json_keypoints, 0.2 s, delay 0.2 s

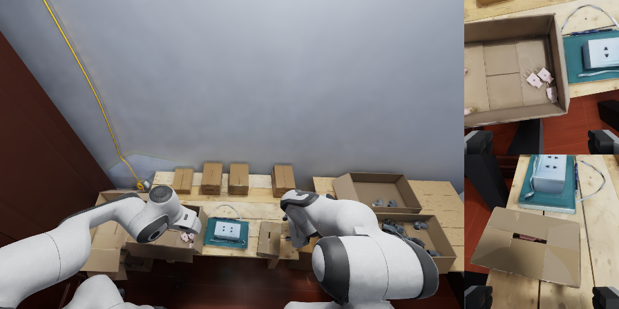R 384 -274 113, -3 44 -90, 100 6 0, 78. L 309 188 231, 1 0 -100, -17 -99 0, 75. Camera -41 -50 1140, 63 3 -77, 5 -100 0
{"right": {"points": [386.7, -327.3, 220.6, 334.8, -277.1, 113.0, 432.6, -270.8, 113.3]}, "left": {"points": [308.2, 187.3, 351.3, 301.0, 140.5, 231.2, 316.9, 234.6, 231.4]}}

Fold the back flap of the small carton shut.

{"right": {"points": [389.6, -327.6, 216.8, 336.9, -277.0, 109.9, 434.3, -270.2, 109.6]}, "left": {"points": [308.2, 187.2, 351.3, 300.8, 139.3, 231.2, 317.1, 235.6, 231.4]}}
